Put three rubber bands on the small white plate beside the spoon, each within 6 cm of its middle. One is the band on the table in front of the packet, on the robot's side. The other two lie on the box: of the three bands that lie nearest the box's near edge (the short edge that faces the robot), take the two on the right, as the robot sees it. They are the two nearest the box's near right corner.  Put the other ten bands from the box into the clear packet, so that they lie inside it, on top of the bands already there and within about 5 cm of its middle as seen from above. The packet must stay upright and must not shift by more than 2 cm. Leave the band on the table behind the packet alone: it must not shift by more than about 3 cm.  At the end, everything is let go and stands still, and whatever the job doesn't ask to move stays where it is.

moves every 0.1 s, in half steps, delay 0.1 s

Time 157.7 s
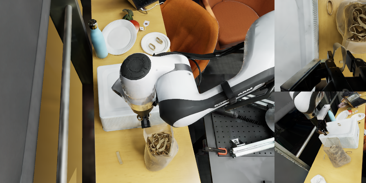C563 R504687317510599502513501401028e613589331

R542492416497534495490
R539494427497530495490
R545504427497532495490
R551514430495534497490
R563536448495526497490
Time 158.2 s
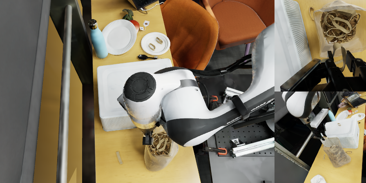C563 R508687303512599501494502400028e614588328

R569552466494516499490
R554544481494510500490
R551544492493506502490
R546540497493504504490
R544536499493504504490
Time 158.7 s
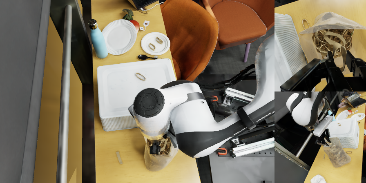C563 R516695299515599501487503401028e616587326

R541532500493504504490
R533520500493504504490
R529516499493504504490
R525512498493504504490
R523512498493504504490
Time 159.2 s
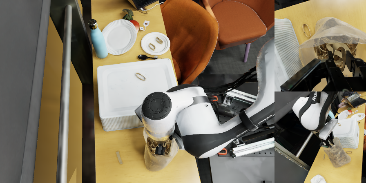C563 R521701300515599501487503401028e618586326

R523512498493504504490
R523514498493504504490
R523514498493504504490
R521510497493504504490
R517504496493504504490
